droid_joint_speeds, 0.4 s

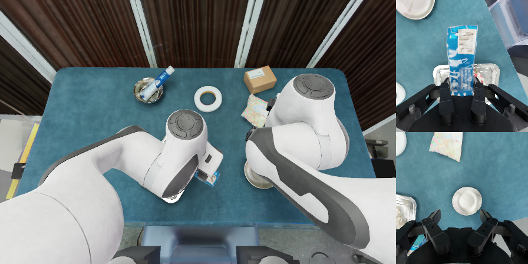R joints 15 -15 -10 -153 -6 136 -18, 392 -222 177, -3 -3 -100, -31 -95 4, 85. L joints -19 -6 -15 -152 -1 147 45, 354 20 131, 1 1 -100, -84 54 0, 40. Camera 179 -8 831, 38 0 -92, 0 -100 -1

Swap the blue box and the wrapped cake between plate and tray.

[-0.17, -0.02, -0.21, 0.02, -0.11, -0.01, -0.29, 0.00, -0.11, 0.23, -0.13, 0.28, 0.12, -0.06, -0.33, 0.54]
